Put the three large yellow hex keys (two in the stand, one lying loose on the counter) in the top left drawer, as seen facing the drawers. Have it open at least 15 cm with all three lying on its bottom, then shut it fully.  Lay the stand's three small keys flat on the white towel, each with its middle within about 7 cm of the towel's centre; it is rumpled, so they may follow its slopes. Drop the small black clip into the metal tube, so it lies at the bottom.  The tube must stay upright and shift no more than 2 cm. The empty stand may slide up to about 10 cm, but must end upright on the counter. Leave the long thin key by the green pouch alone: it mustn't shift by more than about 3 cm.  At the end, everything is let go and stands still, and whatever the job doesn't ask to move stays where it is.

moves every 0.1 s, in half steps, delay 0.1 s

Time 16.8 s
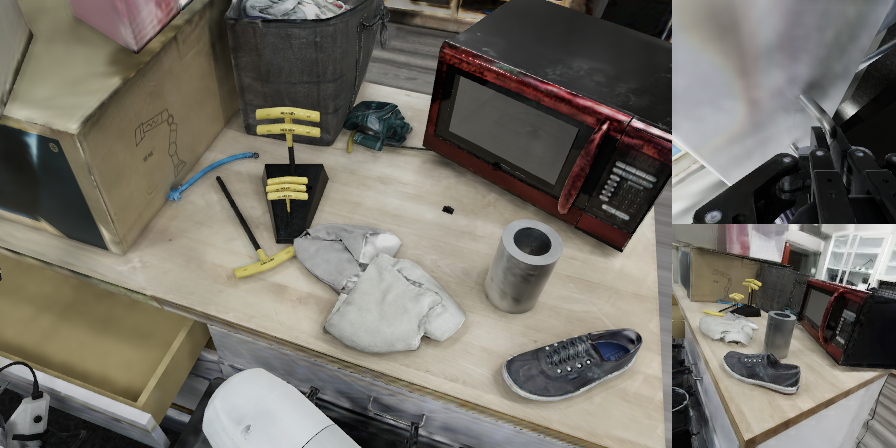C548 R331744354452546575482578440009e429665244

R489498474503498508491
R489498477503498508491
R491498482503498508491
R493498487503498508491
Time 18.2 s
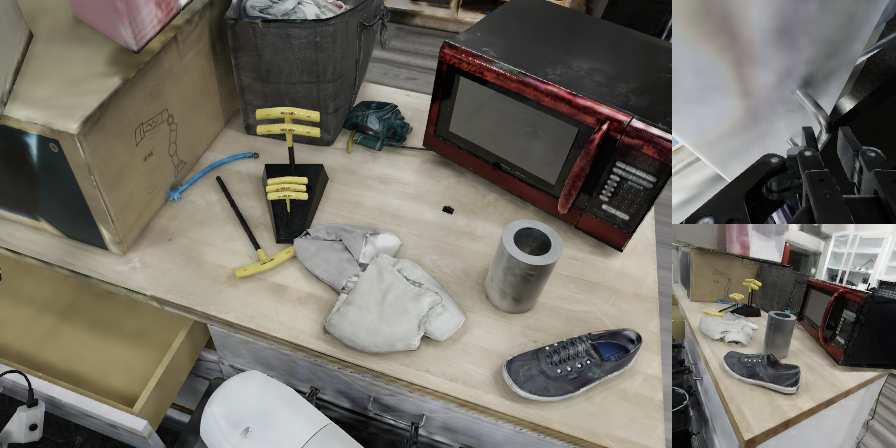C548 R329744350451545574482578440022e431667242

R498500504
R496500507
R497500505
R496500503
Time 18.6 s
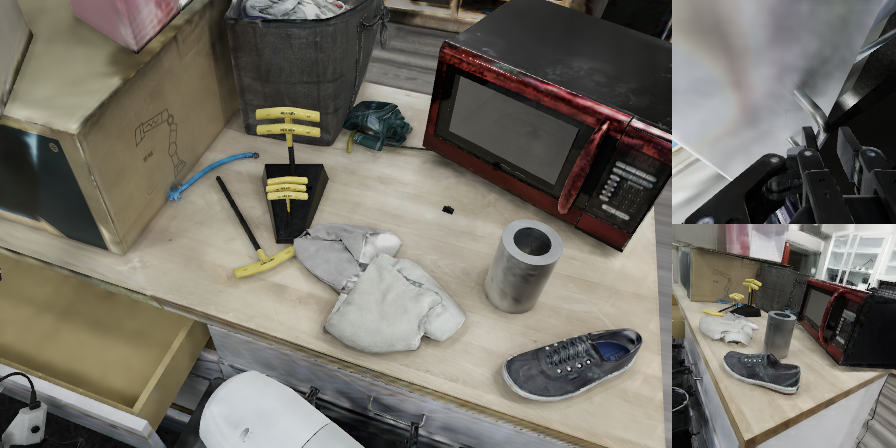C548 R330744351450544575480578441022e432668241

R494498499
R495498497
R511490474497494505500
R529482452496488512500
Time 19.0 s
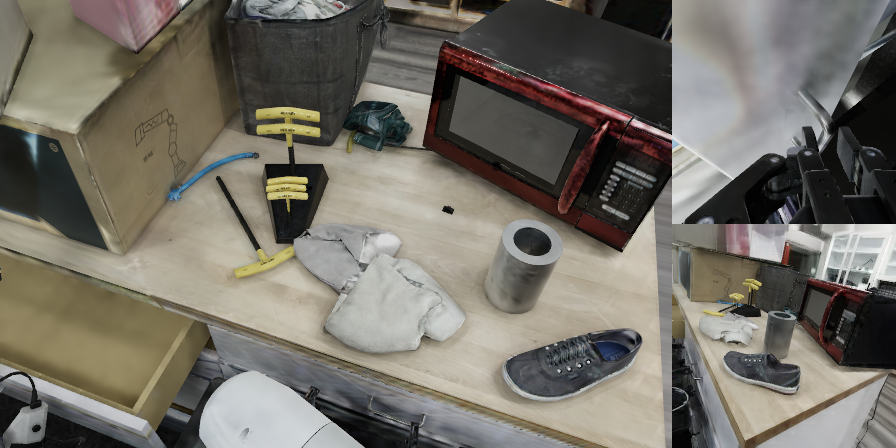C548 R329743350448542574479578441022e432668241

R540484448495488511500
R568484454483500503500e472368502
R583480461473510495500e472334506
R593472462465516489500
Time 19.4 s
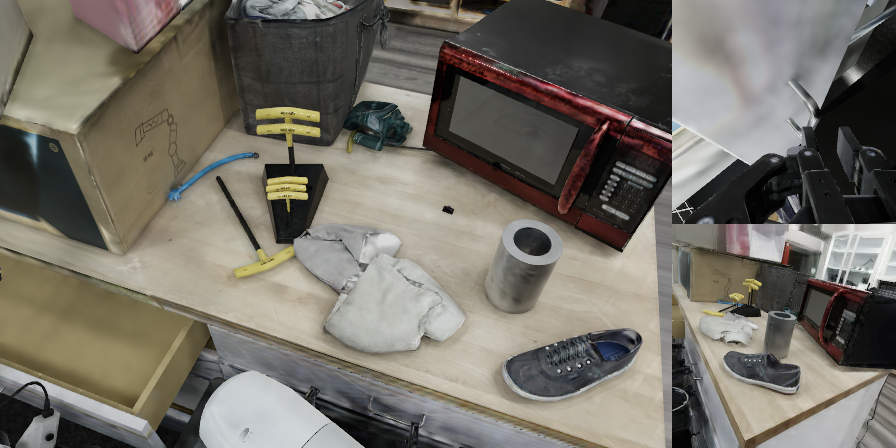C548 R337741344443540571476575439022e431659240

R575472466469514486500
R582472463467516486500
R590474460464516486500
R602478458463516484500
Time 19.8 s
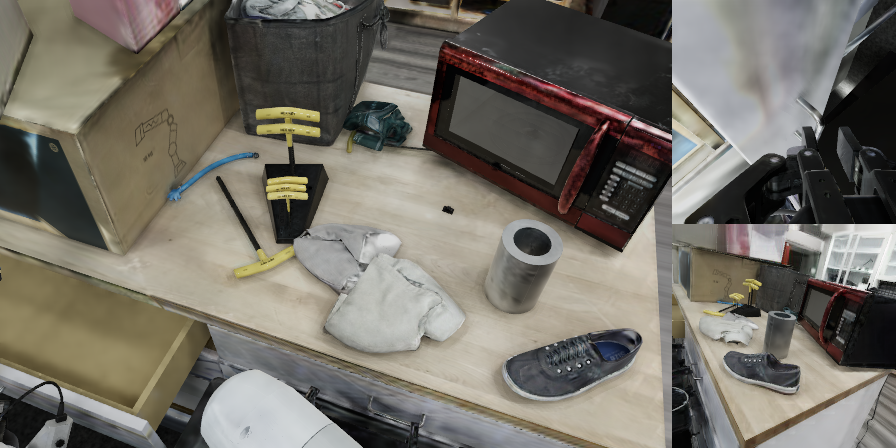C548 R345737341448548571473569433022e431644239

R586484463468514484500
R588482459465514485500
R593482458463514484500e517338556
R601480455461514485500e526330565
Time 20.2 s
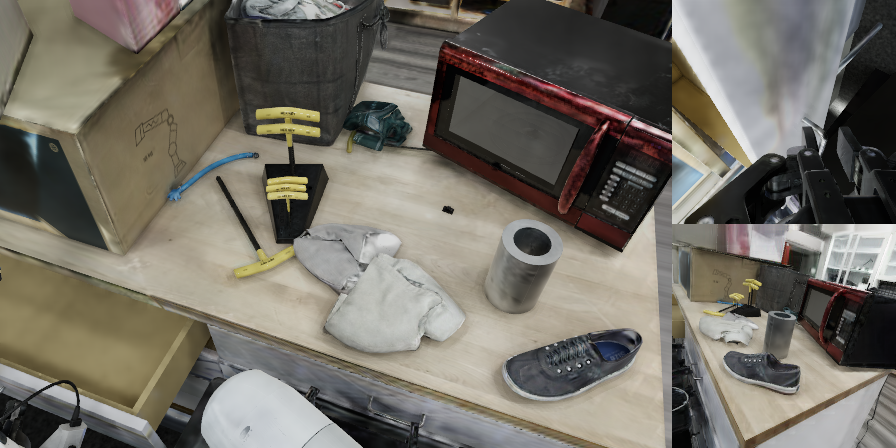C548 R359734338456559568468561427022e433626241

R583484459467510486500
R583474464462512487500
R587468466458514490500
R583468468457512492500
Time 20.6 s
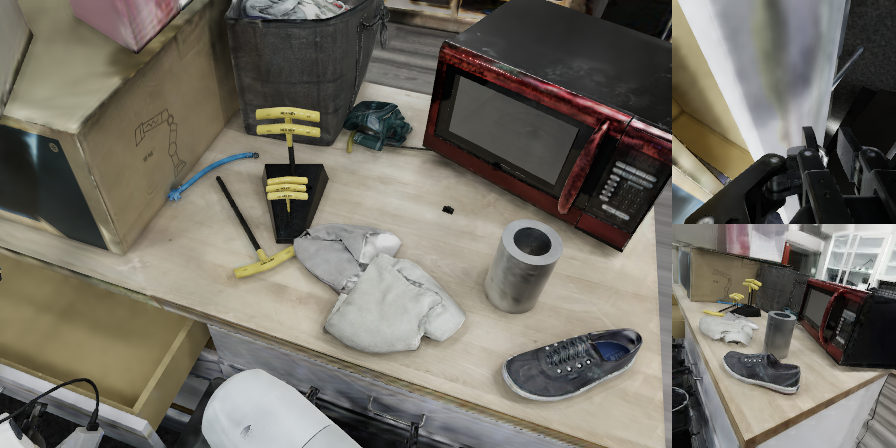C548 R370731336463568563463552423022e436610248

R582454476450514497500e549322651
R578442483445514501500
R561426499441514510500
R543410513439512518500
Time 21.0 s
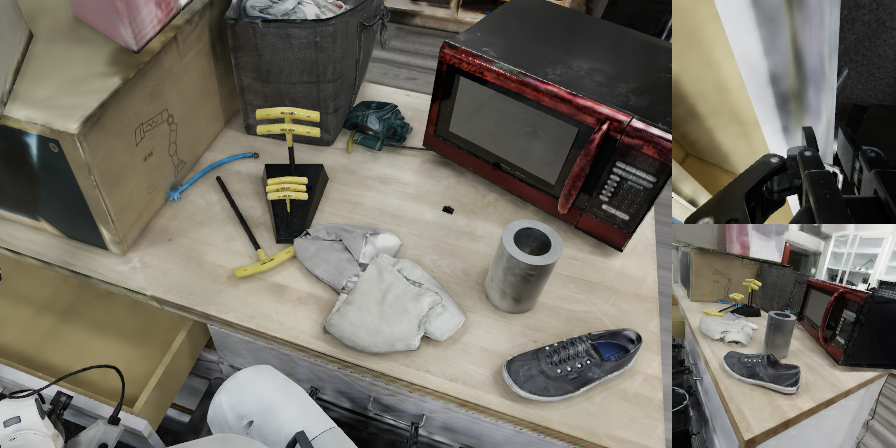C548 R379727337468578554455538419022e440594263

R534398535440514526500
R535390556444516530500
R542402559453516526500
R549416554462514521500
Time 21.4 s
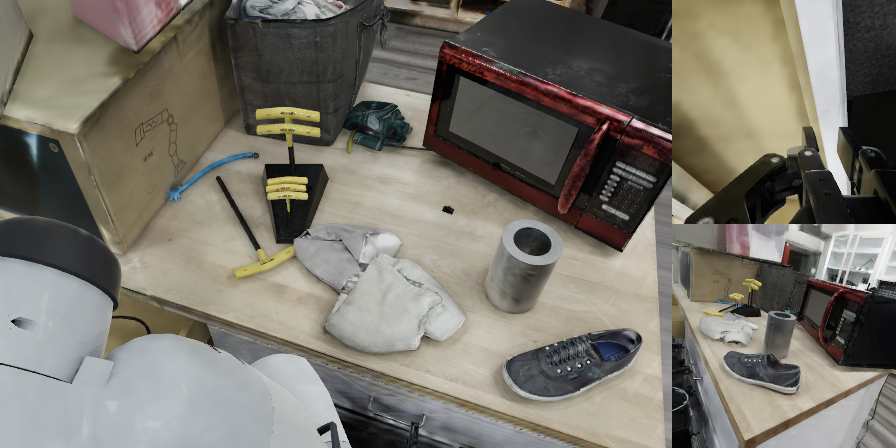C548 R385715350463585537442510419022e455577290

R551430546470512516500
R538448522477508511500
R543458526483508507500
R545464534486508506500
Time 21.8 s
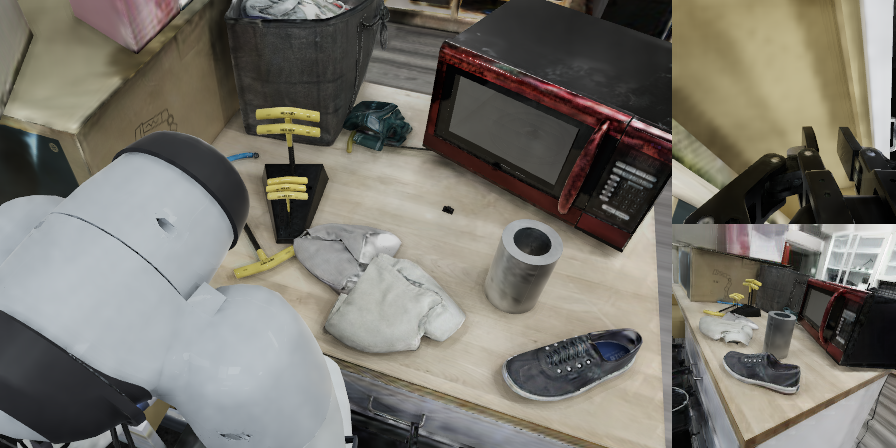C548 R391708357461587531437499423022e468571301

R553466549487510504500
R550470543487508503500
R553470547490510502500
R554470548491510500500
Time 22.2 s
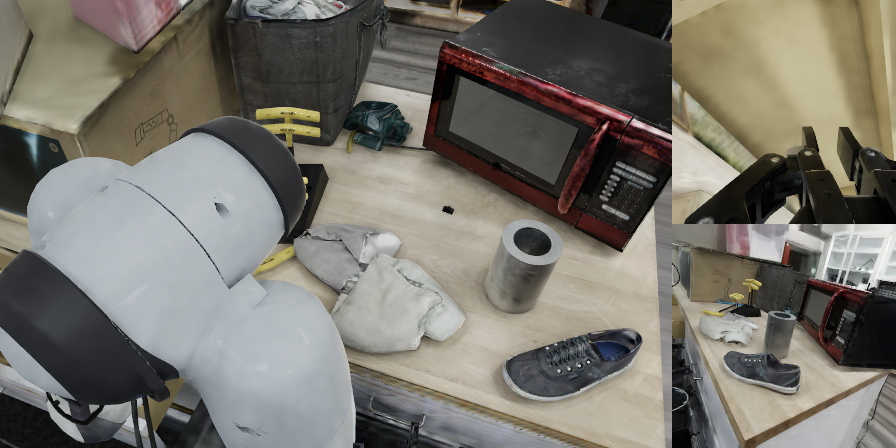C548 R398706367463588530431496428022e476569305

R559470552491510500500
R549472541494506499500
R551470546494506499500
R553470549496506498500
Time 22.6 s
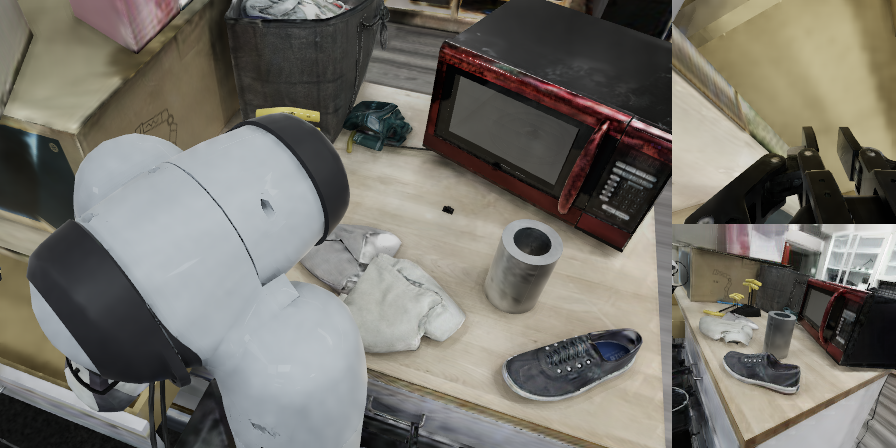C548 R406705373465589530426494433022e481568306

R560468559496508498500
R548468551
R550466552500504500500
R554466552500506500500
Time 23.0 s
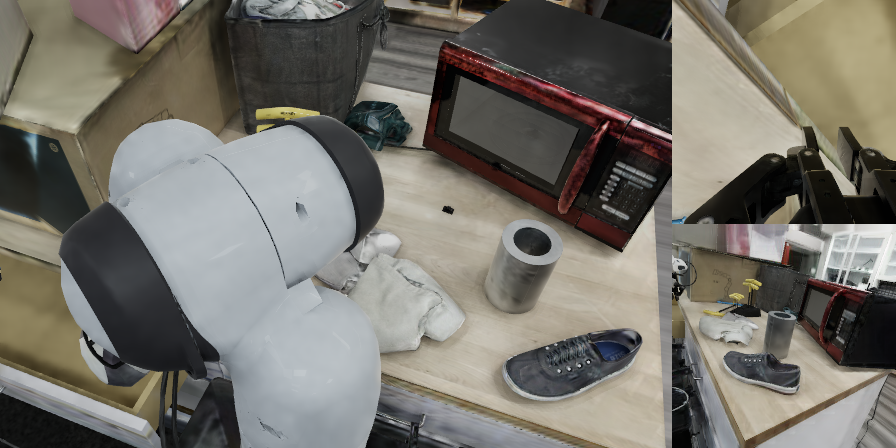C548 R414703382468589532421494438022e486568306

R566466560501508498500
R553470549501506498500
R556468549504506497500
R559468548505508498500
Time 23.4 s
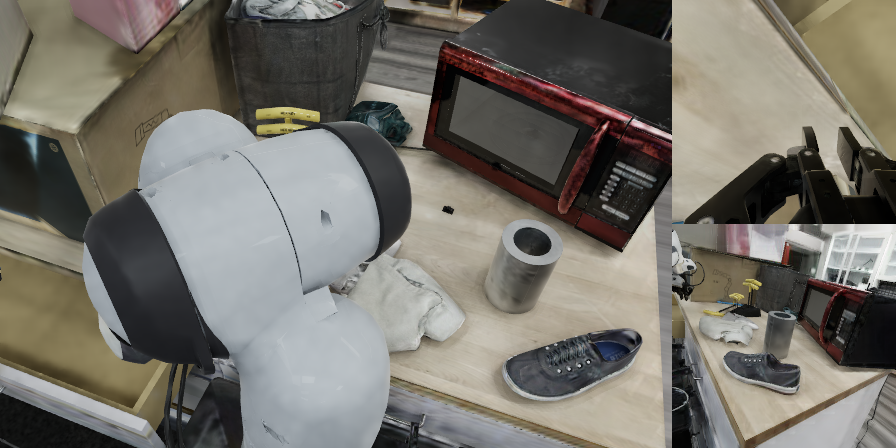C548 R423701390471589534417494445022e489567306

R569468553505512498500
R559470543505510498500
R559468543505512498500
R563468543507514499500
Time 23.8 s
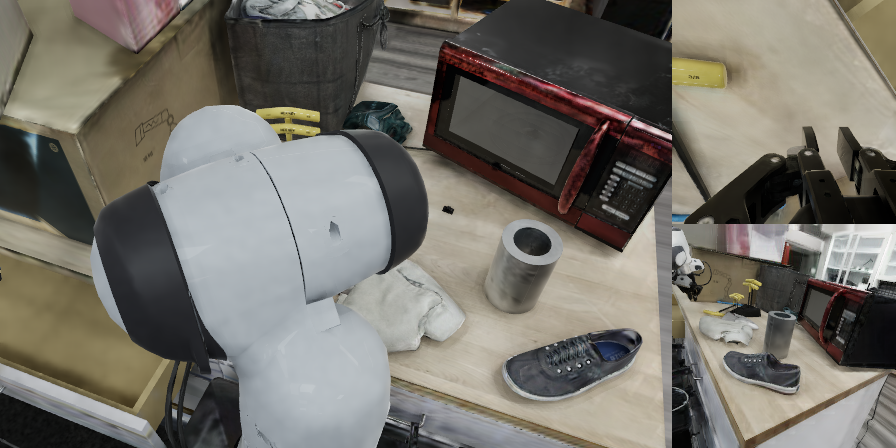C548 R433699397475589539413497450022e491567305

R574466549509518500500
R562468541509514500500
R564468541509514500500
R566468542511516501500
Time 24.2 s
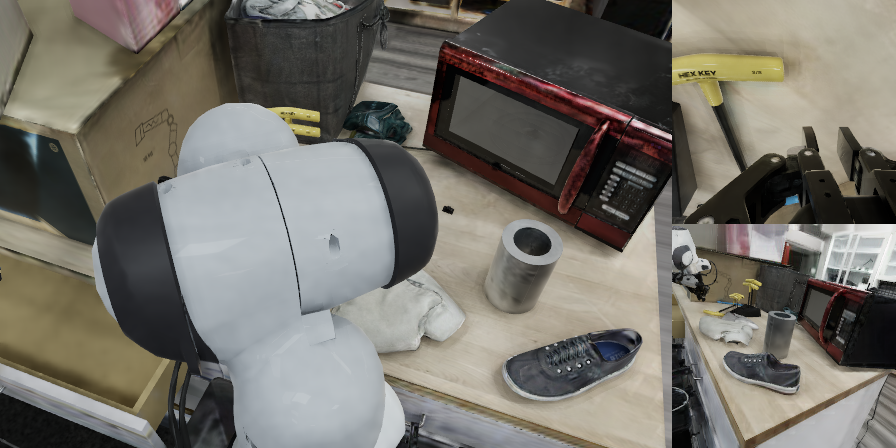C548 R443697403479588543409498459022e492567304

R575466547513518502500
R563470539511514501500
R567472536512514499500
R570472538512516499500
